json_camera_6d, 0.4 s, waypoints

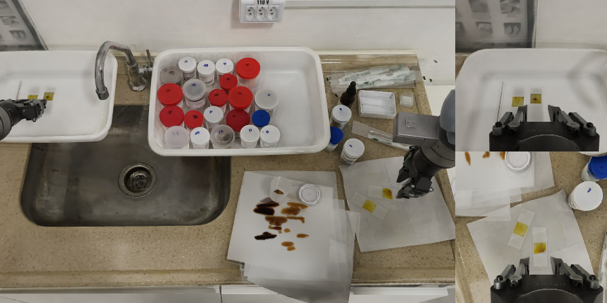R 350 75 841, 0 44 90, 21 -88 43, 33. L -426 -111 922, 0 -30 95, 100 0 0, 34. Camera 836, 0 -43 -90
{"right": {"position": [0.350, 0.075, 0.841], "rotation": [-0.978, -0.185, 0.092, 0.206, -0.880, 0.428], "gripper": 0.033}, "left": {"position": [-0.426, -0.111, 0.922], "rotation": [-0.004, -0.953, -0.304, 1.000, -0.003, -0.001], "gripper": 0.034}}

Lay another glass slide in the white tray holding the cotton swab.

{"right": {"position": [0.349, 0.085, 0.865], "rotation": [-0.979, -0.183, 0.092, 0.205, -0.880, 0.427], "gripper": 0.034}, "left": {"position": [-0.405, -0.096, 0.847], "rotation": [0.084, -0.957, -0.279, 0.994, 0.100, -0.043], "gripper": 0.034}}
